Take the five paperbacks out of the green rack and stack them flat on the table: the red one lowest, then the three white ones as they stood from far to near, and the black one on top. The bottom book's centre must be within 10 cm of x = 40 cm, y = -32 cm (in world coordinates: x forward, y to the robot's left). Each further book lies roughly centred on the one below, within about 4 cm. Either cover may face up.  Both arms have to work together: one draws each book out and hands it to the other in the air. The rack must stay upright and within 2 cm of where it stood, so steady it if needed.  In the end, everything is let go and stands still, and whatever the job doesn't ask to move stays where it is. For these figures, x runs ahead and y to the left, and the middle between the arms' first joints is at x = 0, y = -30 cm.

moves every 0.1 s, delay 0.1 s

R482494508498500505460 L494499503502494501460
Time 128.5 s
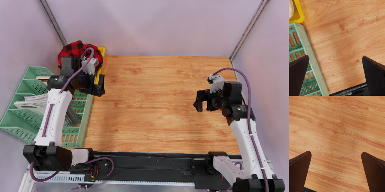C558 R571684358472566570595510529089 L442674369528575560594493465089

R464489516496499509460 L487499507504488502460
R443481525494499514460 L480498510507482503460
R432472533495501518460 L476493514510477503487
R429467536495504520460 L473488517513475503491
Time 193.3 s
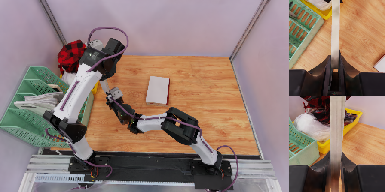C558 R451689376446487583584500554013 L452656378459568561584503554013

hold
hold
L499500500500500500520
L499500500500500500520
L499500500500500500518
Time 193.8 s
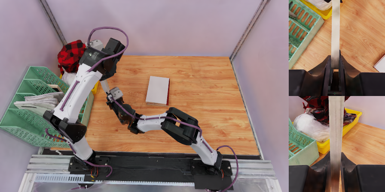C558 R451691376446488584584499554013 L452656378459567561584502554022

R497490499501499503490 L501502500
R495480500502499507490 L502505502
R495479500503499508490 L502506502
R495479500503499508490 L502506502
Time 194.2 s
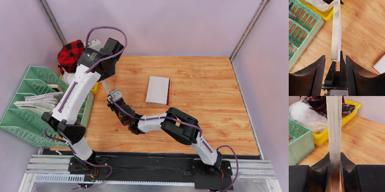C558 R452695376446493584584494553013 L452655377459567562584501554032

R495479500503499508490 L509494494501501502500
R496481500502499507490 L515482485505501503500
R496485499502499506490 L513471479511501505500
R498492499501499503490 L507464474516501505500
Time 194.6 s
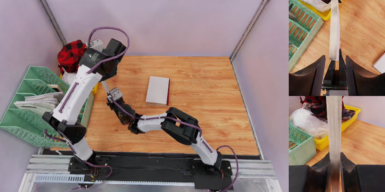C558 R452691376447489584584497554013 L455653376460565565586502552032

R511494504493499504490 L482473480517494503500
R524494510486499506490 L462479485517489501500
R537493516479499508490 L448491495514483498500
R548490520475500509490 L446499507513480495500
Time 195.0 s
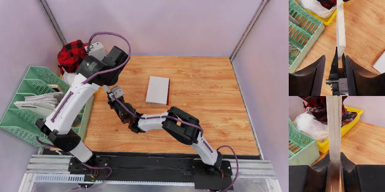C558 R453689377446489583583505555013 L452647369457554572585499552032

R550492521473500509490 L448509515509478494500
R546501518471498508490 L453515518506479494500
R542514514469496506490 L456516518504481493500
R540524512467495505490 L458518517503482492500
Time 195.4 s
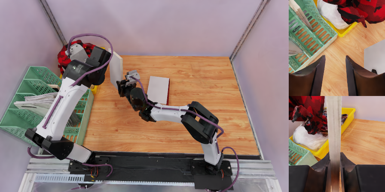C558 R467678387448497585581528551013 L434650372442551564571494570032

R541529511466494504490 L460519516502484491500
R542529509466494504490 L463521516501485490500
R543527508467494506490 L466523516500486490500
R542524506468493507490 L468526518499487490500
